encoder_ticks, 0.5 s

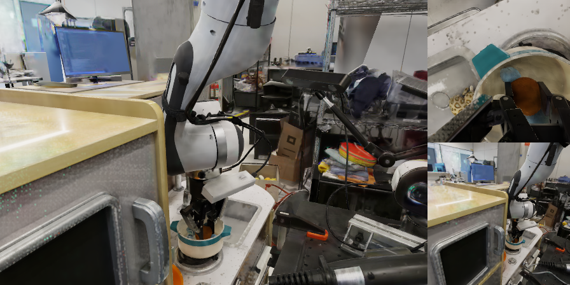R joints 9 56 -21 -108 42 156 -22, 557 -152 63, -1 0 -100, 35 94 0, 34. Camera 240 406 515, 44 -84 -31, -89 -46 0
2155,2685,1806,819,2528,3820,1801,34

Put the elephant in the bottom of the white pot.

2151,2692,1810,826,2534,3826,1796,6
